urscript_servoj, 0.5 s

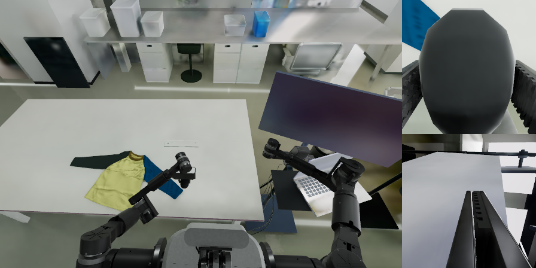R joints -11 63 4 -77 11 131 17, 582 -581 368, 11 -97 -22, 3 -22 97, 0. L joints -125 -94 142 -97 -29 120 -64, 496 168 185, 0 0 -100, 1 -100 0, 60. Camera -71 23 1336, 64 4 -77, 4 -100 -1
servoj([-0.1993, 1.0960, 0.0611, -1.3465, 0.2003, 2.2815, 0.2911]) # right
rq_move(255) # right
servoj([-2.1811, -1.6426, 2.4836, -1.6995, -0.5050, 2.0928, -1.1094]) # left
rq_move(65) # left

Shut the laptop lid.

servoj([-0.2001, 1.0559, 0.0477, -1.4210, 0.2097, 2.3176, 0.3100]) # right
rq_move(254) # right
servoj([-2.1810, -1.6452, 2.4885, -1.6992, -0.5022, 2.0892, -1.1078]) # left
rq_move(81) # left
